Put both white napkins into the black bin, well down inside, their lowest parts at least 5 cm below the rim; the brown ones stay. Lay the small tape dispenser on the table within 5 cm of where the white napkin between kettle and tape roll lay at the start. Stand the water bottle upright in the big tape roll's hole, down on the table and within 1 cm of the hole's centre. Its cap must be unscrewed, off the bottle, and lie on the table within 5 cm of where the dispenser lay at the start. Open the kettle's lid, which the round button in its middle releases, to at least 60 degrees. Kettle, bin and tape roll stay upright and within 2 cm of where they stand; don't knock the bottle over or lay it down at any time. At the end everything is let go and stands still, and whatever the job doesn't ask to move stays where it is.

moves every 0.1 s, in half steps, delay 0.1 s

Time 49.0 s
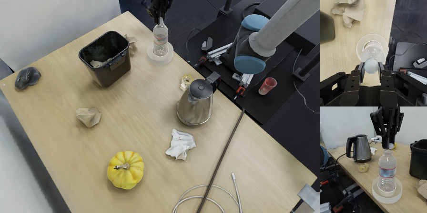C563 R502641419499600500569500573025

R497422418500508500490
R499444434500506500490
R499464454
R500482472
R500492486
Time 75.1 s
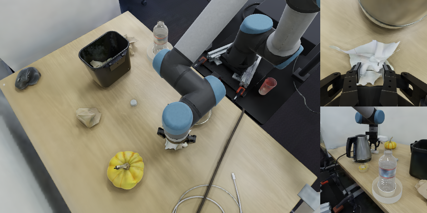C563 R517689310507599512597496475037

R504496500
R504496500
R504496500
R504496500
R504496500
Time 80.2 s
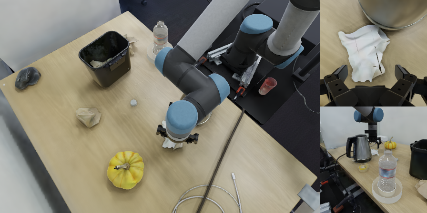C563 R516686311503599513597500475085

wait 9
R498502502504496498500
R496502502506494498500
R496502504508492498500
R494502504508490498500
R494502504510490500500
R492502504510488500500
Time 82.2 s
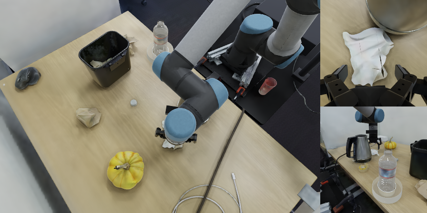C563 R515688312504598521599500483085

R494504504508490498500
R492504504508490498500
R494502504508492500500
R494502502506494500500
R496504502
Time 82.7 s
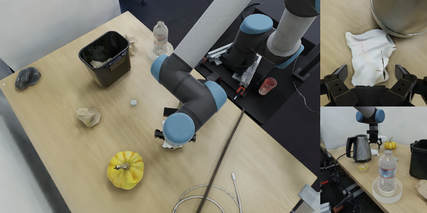C563 R514688312503597525599500488085

R498504502
R498506502
R498506502
R498506502
R498506502
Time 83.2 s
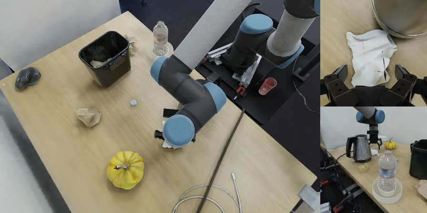C563 R514689313503597526599500489085

R498508504
R498508504
R498508504
R498508504
R498508504
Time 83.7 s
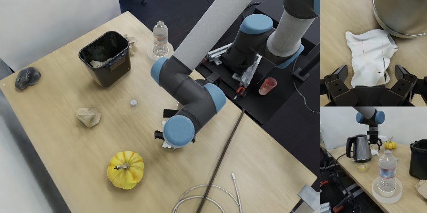C563 R514690313503597526599500489085

R498508504
R498508504
R498508504
R498506504
R498506504
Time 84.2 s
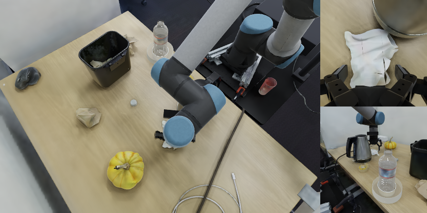C563 R515691313503597526599500489085

R498508506
R498508506
R496508506
R496508506
R496508506
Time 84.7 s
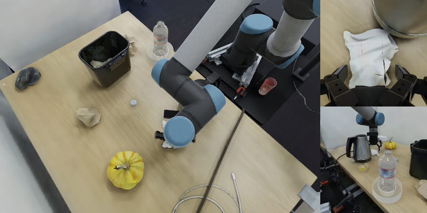C563 R515692313503597526599500489085

R496506506
R496506506
R496508506
R496508506
R496508506
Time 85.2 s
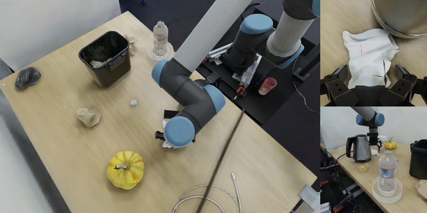C563 R515693313503597526599500489085

R494506506
R494506506
R494506506
R496506506
R496508506
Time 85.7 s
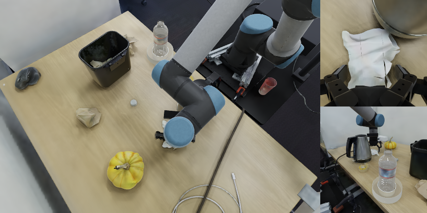C563 R515694314503597526599500489085

R496508506
R496508506
R496506506
R494506506
R494506506
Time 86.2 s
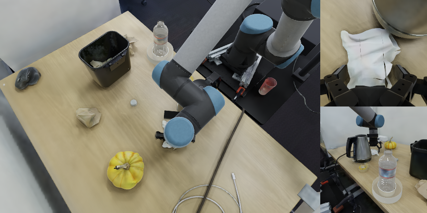C563 R515695314503597526599500489085

R500500500
hold
R500498500
R500496500
R500494502
R500494502
R500496502
R500496502
R500496502
R500492500
R500488500
R500486498500500500491
R498482498500500500491
R498482496500500500481
R498480496498500500481
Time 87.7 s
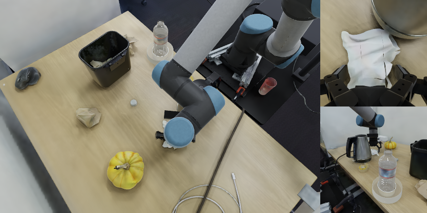C563 R515695314504596526599499489078

R498482496498500502478
R498482496498500502480
R498484496498500502477
R498484496500500502480
R498486498500500500476
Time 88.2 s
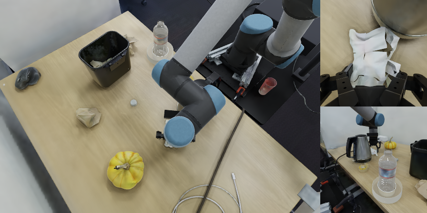C563 R515693314503597526599500489056

R498488498500500500480
R498490498500500500488
R498492498500500500490
R500494498
R500494500
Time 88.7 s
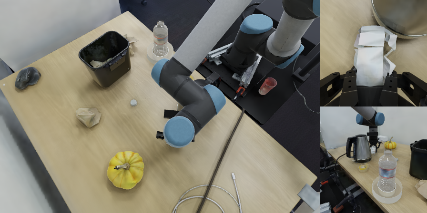C563 R515692313503596526599499489036

hold
hold
hold
hold
hold
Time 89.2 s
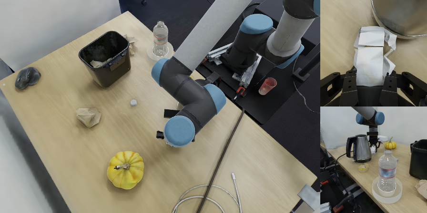C563 R515691313503596526599500489036

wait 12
R498488494
R496474488
R496458484
R494448478
R496454482
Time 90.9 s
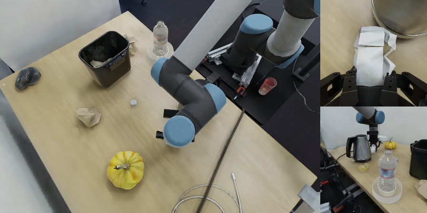C563 R515689312503596526599499489036

R498466486
R498478490
R500486494
R500490496
R500492496
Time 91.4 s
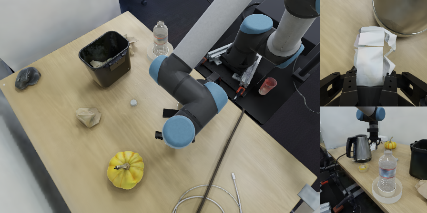C563 R514685311504596526599499489036

R500494496
R500496498
hold
hold
hold
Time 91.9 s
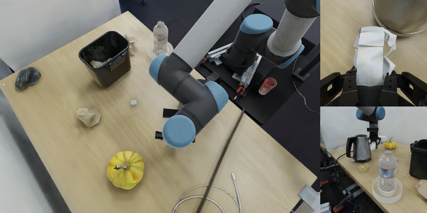C563 R514684310503596526599500489036

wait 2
R484474500498498500500
R466446499496494498500
R445422531492484494500
R425406563486476490500
R412398594482468486500
R404394616480462486500
R426418593484470488500
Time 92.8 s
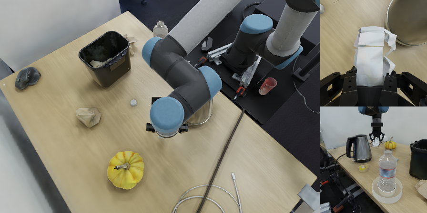C563 R505672318505598520600495500036

R424418599482468490500
R424418603482468488500
R414410616480464488500
R408402626478460488500
R428422599482468492500
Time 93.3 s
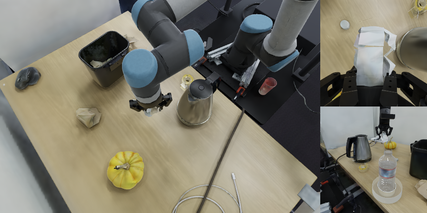C563 R494660331508599513598490517036

R426420601482468492500
R422418605480466492500
R414408616478464492500
R406400626476460492500
R428422599480470494500
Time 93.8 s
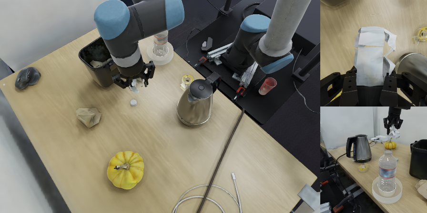C563 R481646349511599503592488538036

R432426593482470496500
R436430589482472496500
R449446569486478496500
R465464551490486498500
R479482530494492498500
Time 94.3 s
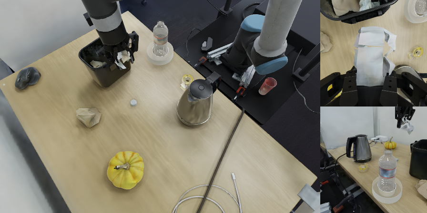C563 R471635361513599496585491552036

R488494518
R492500510
R494504506
R496504504
R496504502
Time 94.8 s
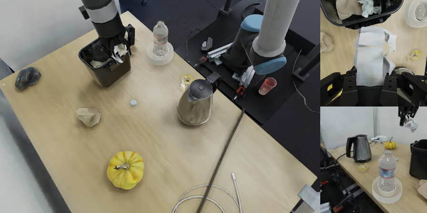C563 R470634363514599494584492554036

hold
hold
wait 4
R492500510500496500500
R471500535494488498500
R439500571488478498500
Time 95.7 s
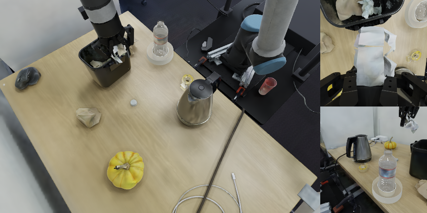C563 R469634364514599494584491554036

R412502610480468496500
R396502636476462496500
R399504644474462498500
R416504624478468500500
R444504589484478500500
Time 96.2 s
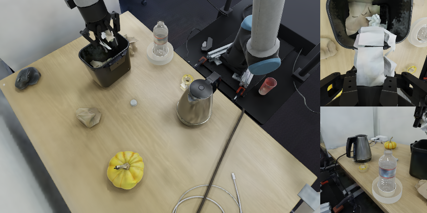C563 R456634381517598486573497568036

R465502555490486500500
R483502530494494500500
R492500514
R496500506
R498500504
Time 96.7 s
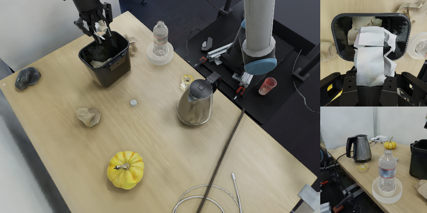C563 R452634388518597483569500572036

hold
hold
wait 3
R500512498
R500524498
R500536498
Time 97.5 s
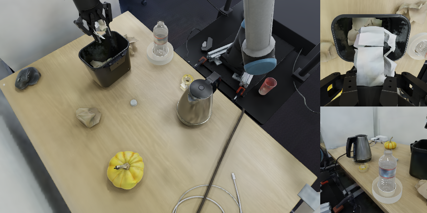C563 R451635388518597483569500572036

R500540498
R502544498
R502548498
R502550498
R502552498
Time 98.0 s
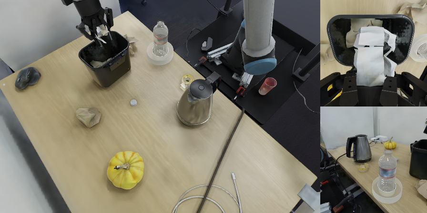C563 R451641388518597483569500572036

R502544498
R502544498
R500546498
R500548498
R500550498
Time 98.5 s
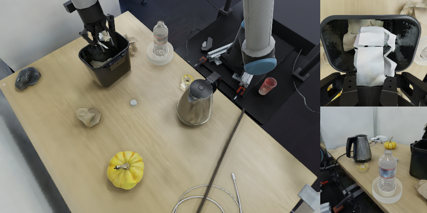C563 R452648388518597483569500572036

R502546498
R502546498
R502548498502498500500
R502550498
R502550498
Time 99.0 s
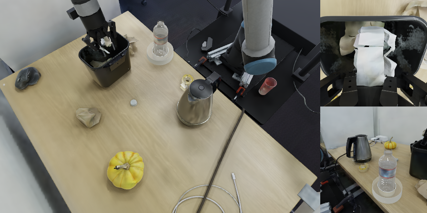C563 R452654388518597483569500572036

R502542496
R502540496
R502538496
R502536496
R502536496
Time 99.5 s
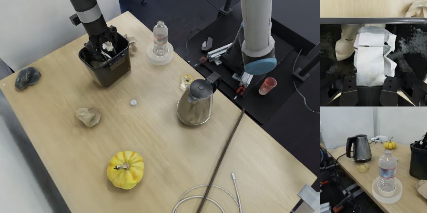C563 R451660388518597483569500572036

R502534496
R502528496
R502526496
R502524496
R502522496
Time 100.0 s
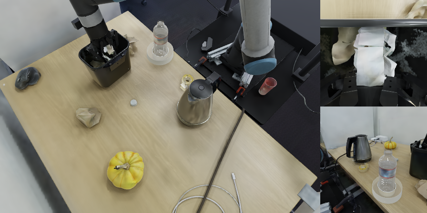C563 R451664388518597483569500572036

R504522496
R504520496
R504520496
R502518496
R502516496
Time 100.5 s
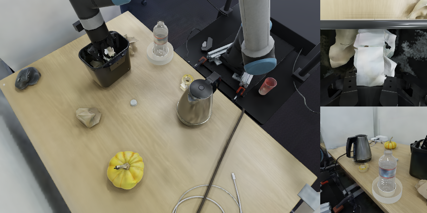C563 R452667388518597483569500572036

R502512496
R502512496
R502512496
R502512496
R502512496
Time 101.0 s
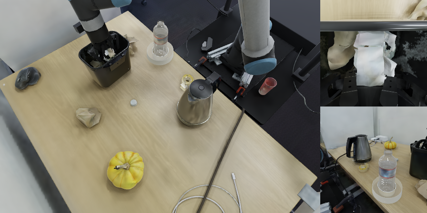C563 R451668388518597483569500572036

R504512496
R504512496
R504512496
R502512496
R502512496
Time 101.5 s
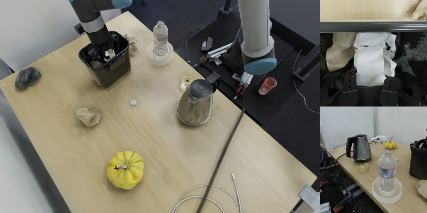C563 R452670388518597483569500572036

R502512496
R502512496
R502510496
R502508496500498500540
R502506496500498500540
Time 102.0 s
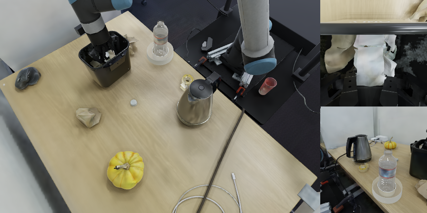C563 R451671388518597483569500572036

R502504496500498500540
R502504496500498500540
R502502496500500500537
R502500498500500500522
R502500498500500500509
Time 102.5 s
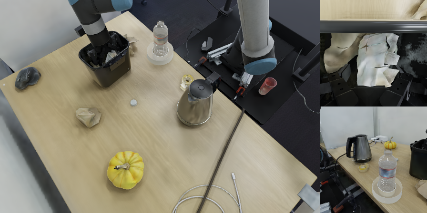C563 R452671388518597484569500573076

R500500500500500500509
hold
hold
hold
hold
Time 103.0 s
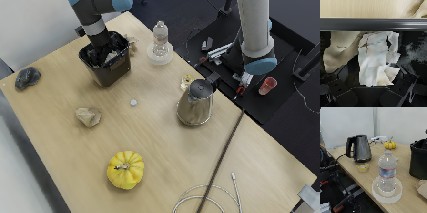C563 R452672388518597484568500573085

hold
hold
hold
hold
hold
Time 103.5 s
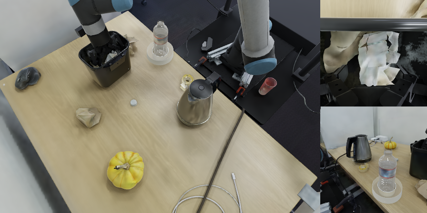C563 R452672388518597484568500573085

hold
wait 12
R500468500
R500436500
R502392498500500500495
R502356498500500502495
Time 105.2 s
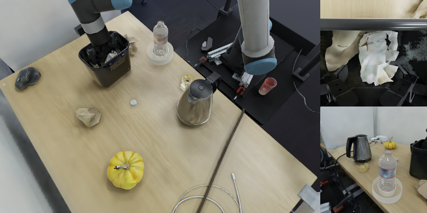C563 R452669388518597484569499573085

R518352490502496502460
R534358483502492502460
R534396483502492502460
R528430484502492502460
R518460488502494502460
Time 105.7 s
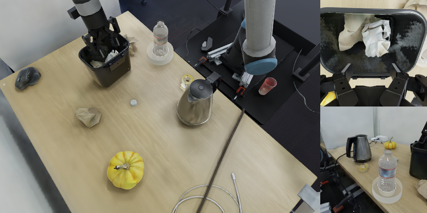C563 R455649387518597485567499574052

R510478492502496502460
R506486494500498502460
R504490494500498502460
R502494494500498502469
R500496496500500500484
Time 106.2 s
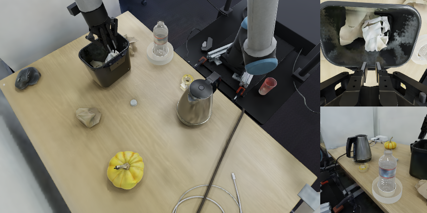C563 R456646386518597485566499575011

R500500498500500500495
hold
hold
hold
hold
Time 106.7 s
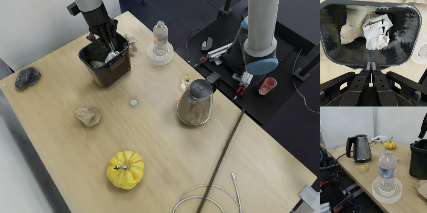C563 R456646386518597486566499576001

hold
hold
hold
hold
hold
